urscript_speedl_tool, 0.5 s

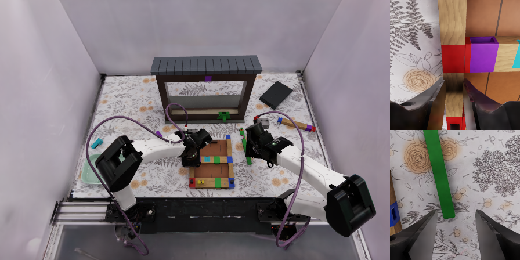R 235 876 414, 5 83 56, 100 -1 -8, 44. L -35 922 374, 3 96 26, 100 -3 -1, 20. Camera 949, -2 86 51, 100 2 0

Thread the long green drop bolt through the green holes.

speedl(in_tool([0.035, -0.017, 0.068, 0.09, 0.11, -0.09]), a=5) # right
rq_move(134) # right
speedl(in_tool([0.001, 0.000, 0.000, 0.00, 0.00, 0.00]), a=5) # left
rq_move(255) # left
